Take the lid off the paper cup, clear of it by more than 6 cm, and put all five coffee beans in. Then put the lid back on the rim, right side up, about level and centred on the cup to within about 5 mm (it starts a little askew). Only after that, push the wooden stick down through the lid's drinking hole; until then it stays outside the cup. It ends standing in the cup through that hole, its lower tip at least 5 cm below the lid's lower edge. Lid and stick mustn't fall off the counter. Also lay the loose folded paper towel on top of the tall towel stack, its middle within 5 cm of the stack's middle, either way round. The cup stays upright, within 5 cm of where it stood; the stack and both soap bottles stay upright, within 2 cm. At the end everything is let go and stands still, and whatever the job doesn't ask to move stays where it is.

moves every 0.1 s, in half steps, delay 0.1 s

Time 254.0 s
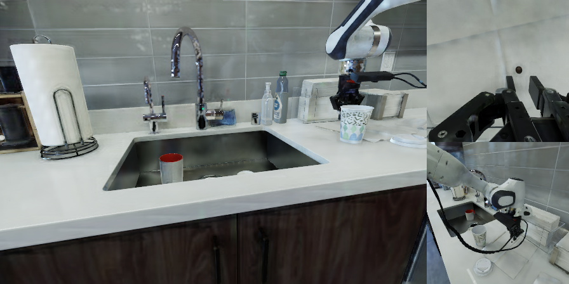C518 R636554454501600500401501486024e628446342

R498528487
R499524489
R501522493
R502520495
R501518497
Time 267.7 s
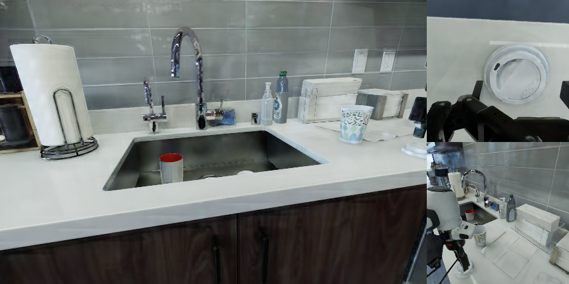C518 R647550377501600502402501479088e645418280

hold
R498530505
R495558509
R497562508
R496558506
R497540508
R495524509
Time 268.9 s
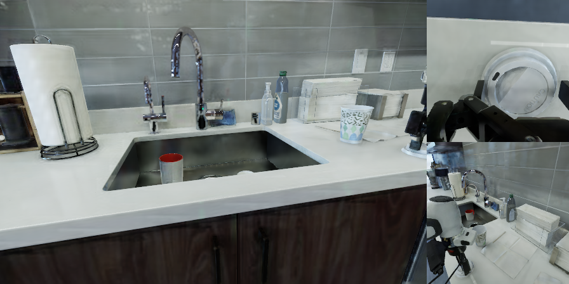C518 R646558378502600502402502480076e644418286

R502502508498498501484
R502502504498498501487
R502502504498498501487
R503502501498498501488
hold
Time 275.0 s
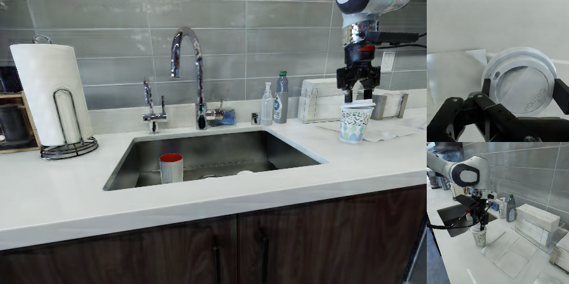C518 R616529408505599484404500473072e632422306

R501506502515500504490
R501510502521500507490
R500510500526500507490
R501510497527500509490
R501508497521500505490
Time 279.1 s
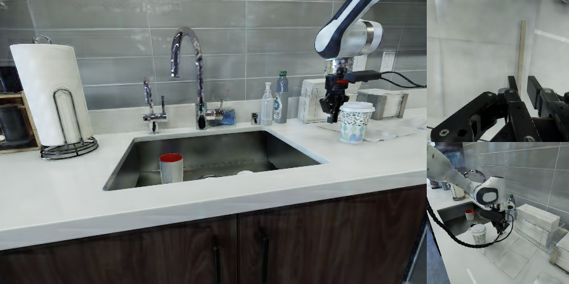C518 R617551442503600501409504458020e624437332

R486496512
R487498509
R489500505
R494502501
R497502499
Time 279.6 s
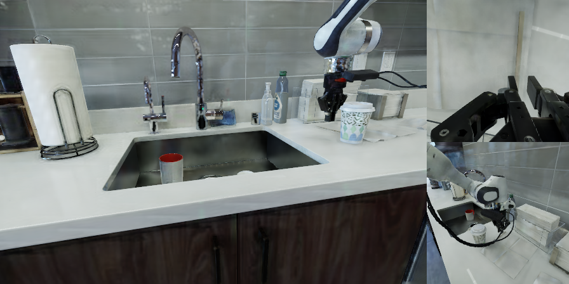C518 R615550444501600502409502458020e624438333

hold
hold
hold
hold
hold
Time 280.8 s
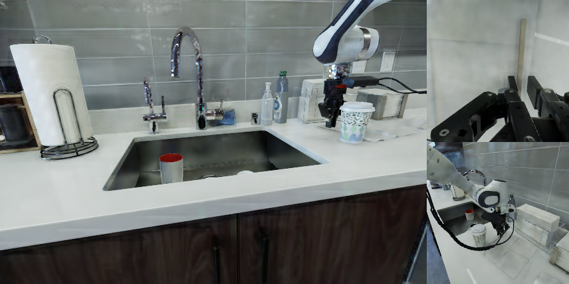C518 R616557442501600498409500458020e624440335

R501516497507500501500
R501514497
R501512497
R501510497504500500487
R501508497504500500487
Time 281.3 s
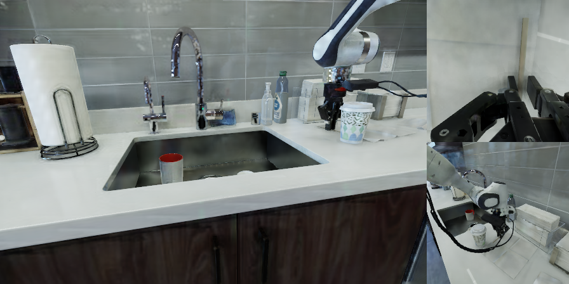C518 R616558442501600499409501458017e624440335

R502506499504500500489
R501506497
R501506497
R501506497
R502506495
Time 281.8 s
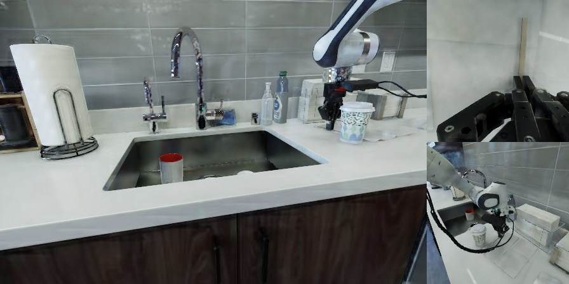C518 R616558443501600500409501458007e624440335

R501506493
R501506493
R501506493
R501504493
R501504493
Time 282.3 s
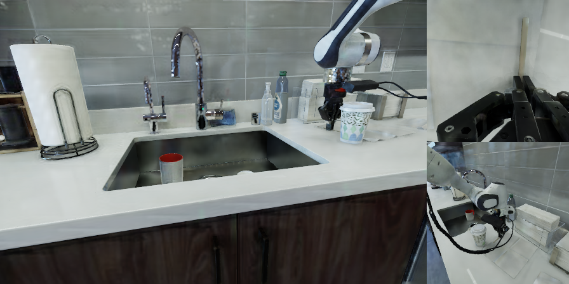C518 R616558443501600502409502458007e624439335

R501504493
R501504493
R501504493
R501504493
R501504493
R501504493
R501504493
R501504493
R501504493
R501504493
R501504493
R501504493
R501494493
R501482493
R501462493
R501442493
R502442495
R501446497
R503458496
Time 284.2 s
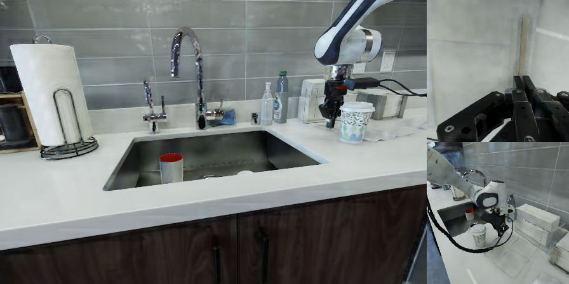C518 R616555442500600502409501458007e624438334

R504468498
R504472498
R504472500
R503474501
R504478504
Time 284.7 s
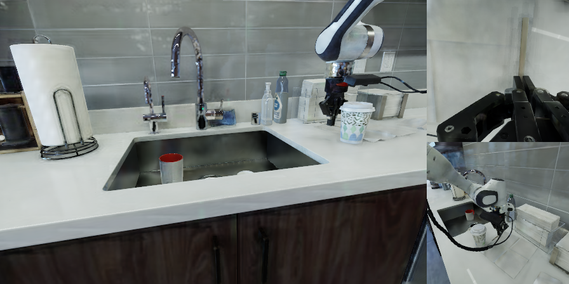C518 R616552441500600501409500458007e625437332

R505488506
R504496507
R503504505
R500506504
R500506504
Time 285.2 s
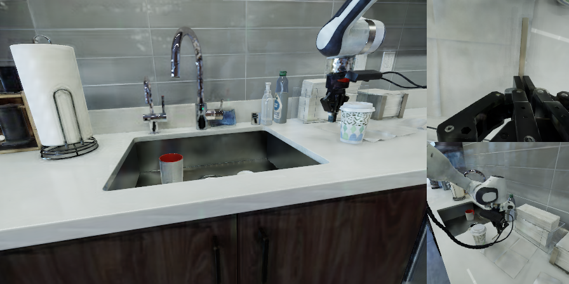C518 R616550441501600501410501457007e625436332

R498506505
R498506505
R498506505
R500504504
R499502503
hold
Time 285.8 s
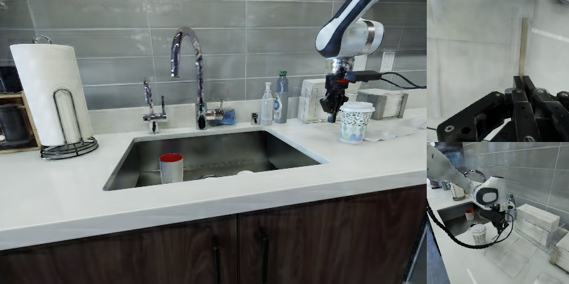C518 R616551442501600501409501458007e625437332

hold
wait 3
R502496499500482500500
R502494499500466500500
R502494499501442502500
R501496497499426503500
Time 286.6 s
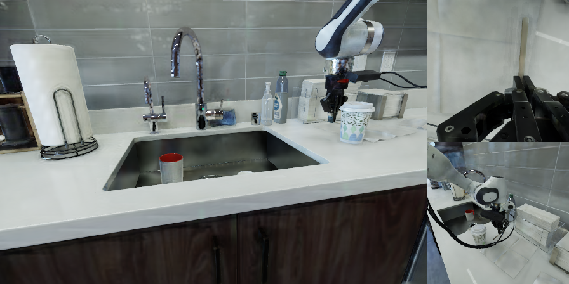C518 R616551442502600501418502443007e625437332

R503498496499418503500
R505498497499412503500
R505498497500410504500
R504500496500410504500
R504502496500412504500
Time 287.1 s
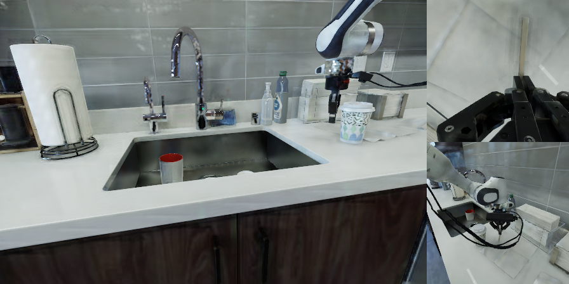C518 R617552442502600501458501409007e627437333

R503504496500416504500
R500514496500430504500
R500522496500442504500
R500528496500462504500
R498530496502476504500
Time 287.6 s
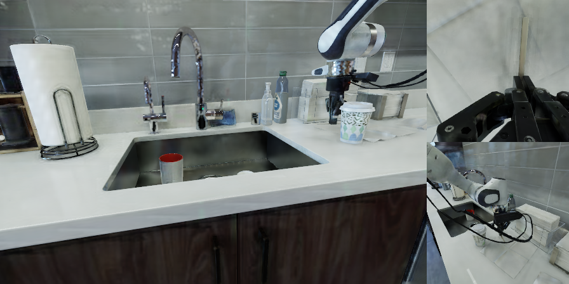C518 R618554441501600500491500400007e629438334

R497526499504486503500
R496522502504490504500
R496518502504492504500
R498514501504494504500
R498510501504494504513
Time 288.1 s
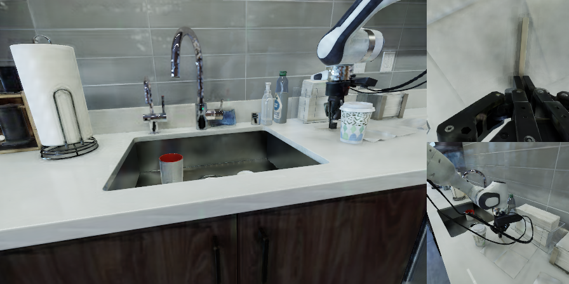C518 R618558441501600499495499400008e629439335

R496506502504494504513
R497504504504494504511
R497504504506494504500
R497504504506494504500
R498504501504496504500
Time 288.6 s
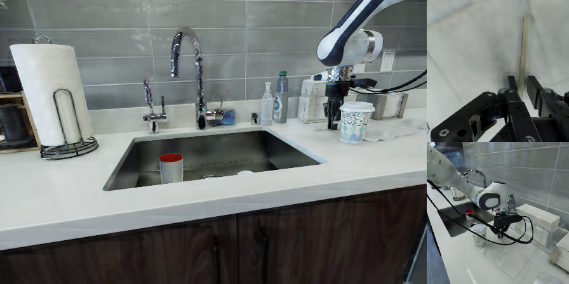C518 R618558442500600500496500400020e629439336

R500502496
R500500496
R499498494
R498498492
R498498492
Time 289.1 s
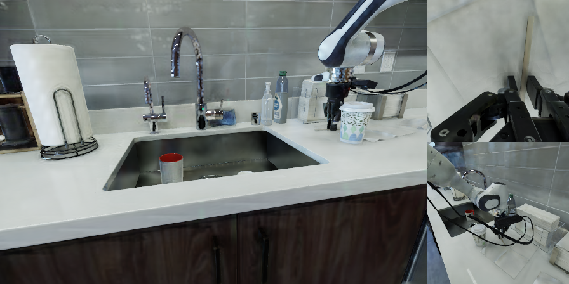C518 R618558442500600501497501400020e630439335

R498498492
R499498494
R498500496
hold
hold
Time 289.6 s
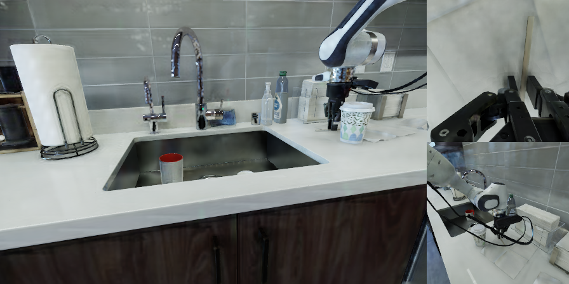C518 R618558441500600501497501400020e630438335

hold
R497472499499500498500
R496446500
R489436496492498484500
R481432494483496470500
R468446498481496447500
R461462506482498428500
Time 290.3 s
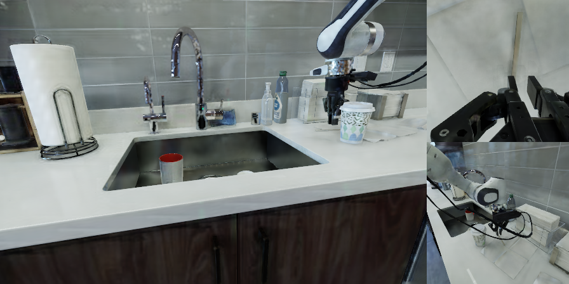C518 R614549437512599493501493400020e625439334

R455484518491500418500
R456502528500502413500
R466512539510504417500
R477512545519506421500
R489506546523506433500
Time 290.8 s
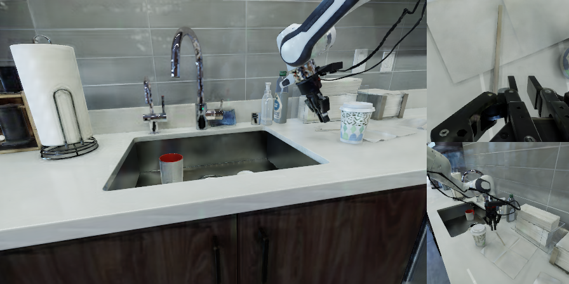C518 R605550435555583493500491400020e611447337

R495498545524506446500
R501488542519506462500
R505482538514506475500
R506478535512504483500
R506478530511504486500
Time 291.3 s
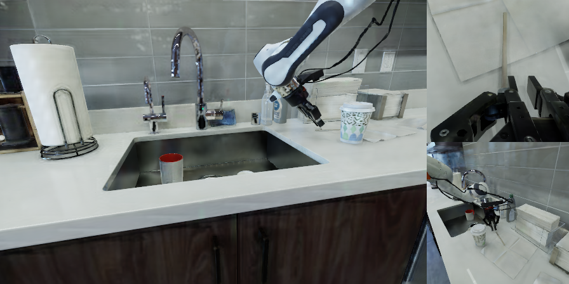C518 R605552437566575496498496400020e603454339

R504480527512504488500
R503484523510504488500
R499488521508502489500
R495492516505500493500
R495494512
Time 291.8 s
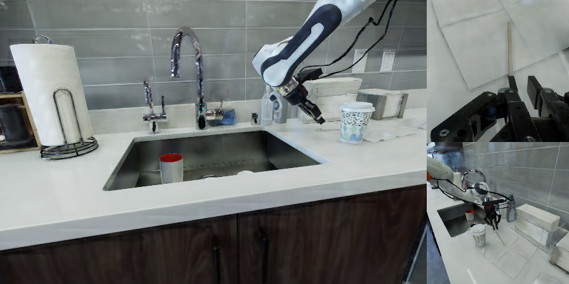C518 R606550440570571498497500400020e603455340

R496496506
R501496502
hold
hold
hold
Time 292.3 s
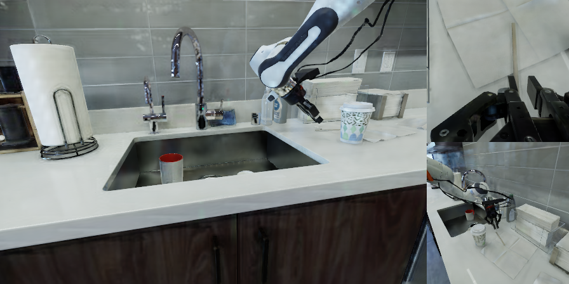C518 R605550441571571498497501400020e602457341

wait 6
R510520497501502502500
R519538497501504502500
R517546498
R511548504
R501544506
R497536508
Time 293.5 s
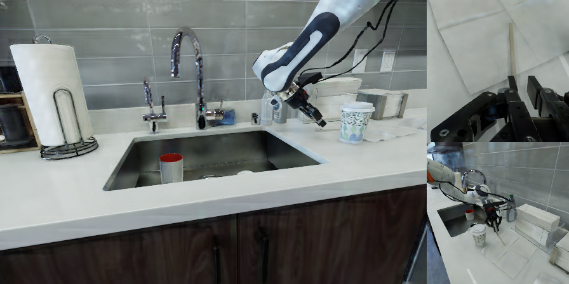C518 R608555440571570496495500400020e602458342

R495530507
R495528507
R495524509
R495522509
R495520509504500503480
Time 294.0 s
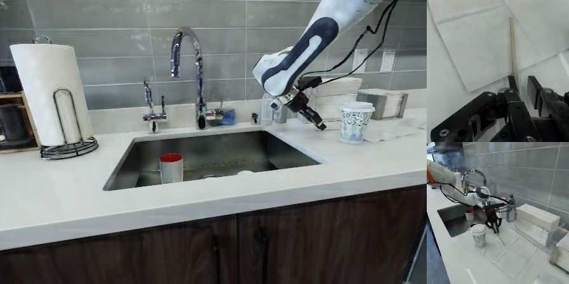C518 R608557439571570496495500400018e602459342

R495518509504500503480
R495516509504500503483
R495514507504500503492
R496510506
R497510504
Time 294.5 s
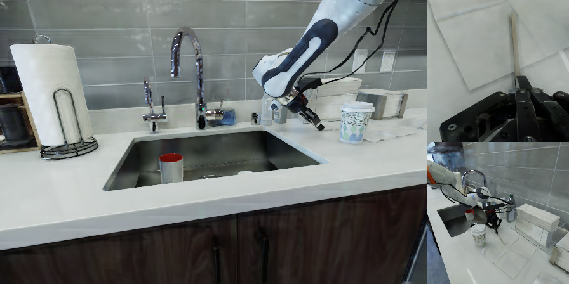C518 R608557440571570497495501400000e602459342

R497510504
R497510504
R497510504
R497510504
R497510504
R497510504
R497510504
R497510504
R497510504
R497510504
R497510504
R497510504
R497510504
R497510504
R497510504
R497510504
R497510504
R497510504
R497500504
R496490502
R490476503
R485462501
R482450500498500501520
R481438498498500501520
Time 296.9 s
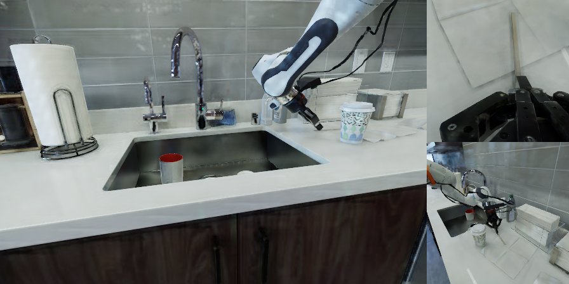C518 R606557442570571499496502400002e602459342

R488444493497502499517
R494450487495502498509
R498460483492502497500
R500466482492502497500
R500468482492502497500
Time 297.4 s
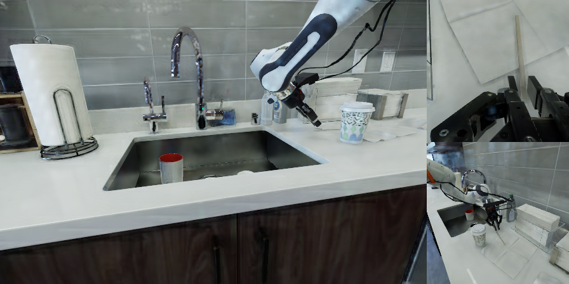C518 R605553443570572500496504400020e602458342

R500468482492500497500
R497472486493500499500
R496480488
R498490492
R500498496
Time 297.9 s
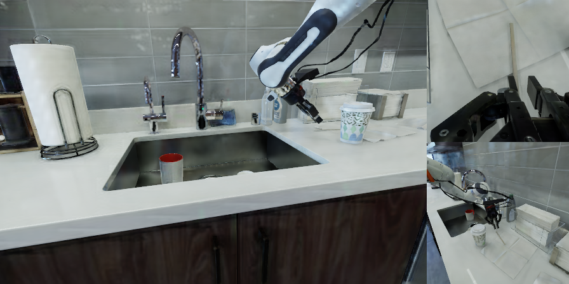C518 R605549441570571497495501400020e602458341

hold
R502504499
R502504499
R503504501
R503504501
R503504501
R503504501
R503504501
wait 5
R507522505
R517540507502498499500
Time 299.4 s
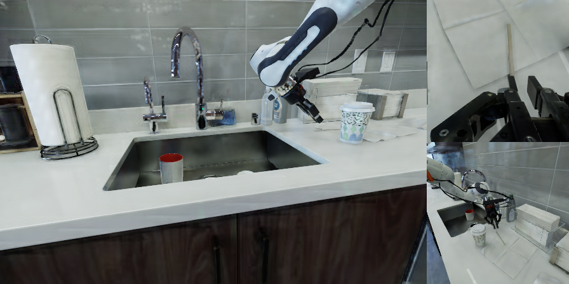C518 R605550440570571496495500400020e602458341

R515548508
R510546506
R505534506
R501522506
R499516507
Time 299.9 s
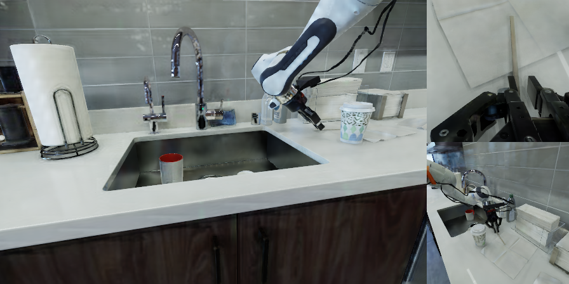C518 R607557440571570496496499400020e601460342

R499512507
R499510507
R501510506
R501508506505500502487
R501508506505500502487
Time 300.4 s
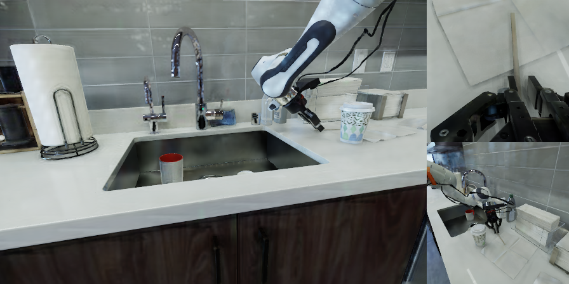C518 R607558441571571497497499400018e601460343

R501508506505502502489
R500508504
R499508503
R500508504
R501508502
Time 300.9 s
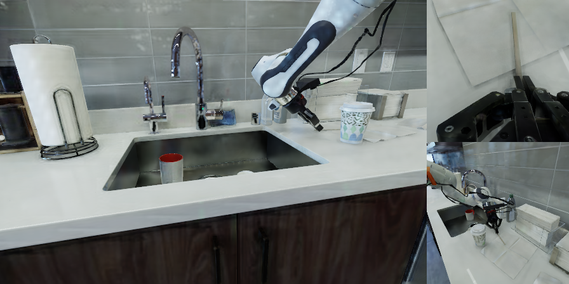C518 R607558441571571497496501400007e601460343

R501508502
R501508502
R501508502
R501508502
R501508502
R501508502
R501508502
R501508502
R501508502
R501508502
R501508502
R501508502
R501508502
R501508502
R501508502
R501508502
R501508502
R501496502
R501486502
R501464502
R501444502
R500444500
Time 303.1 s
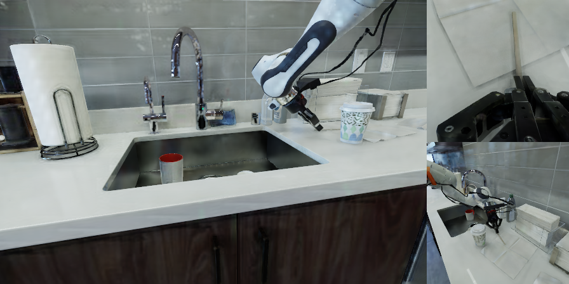C518 R607556442570571498495502400007e601460342

R499450498
R501460493
R502470490495498498500
R504474489494498496500
R504474489494498496500
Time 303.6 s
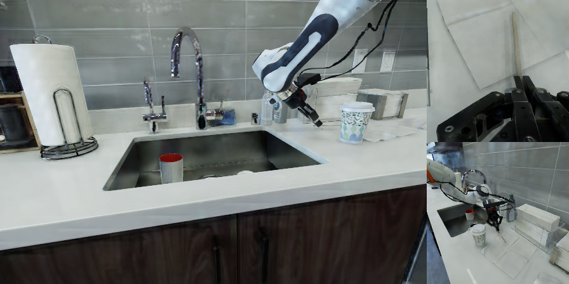C518 R607554442569572499495503400007e602458342

R505476491495498498500
R504480494
R503486496
R504496498
hold
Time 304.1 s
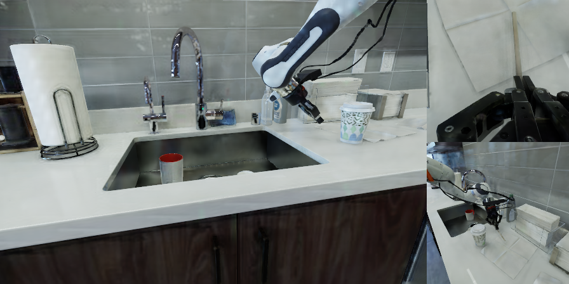C518 R607550441570572498496501400007e603457341

R502504499
R500504500
hold
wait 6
R507472492495504509500
R513442480490508516500
